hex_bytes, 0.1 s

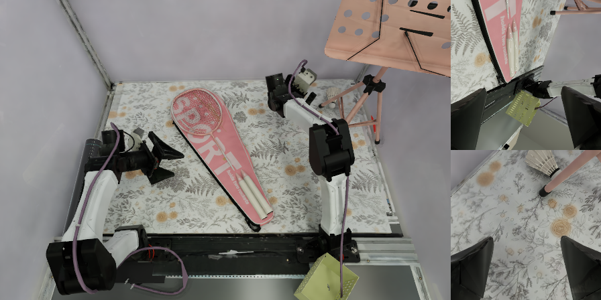R 273 832 717, 71 37 60, 63 5 -77, 75. L -182 768 405, 72 54 44, 44 -84 30, 86. Camera 955, -2 86 51, 100 3 0

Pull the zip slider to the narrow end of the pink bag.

7EC8047D28127DC7D5014800800800800800800029
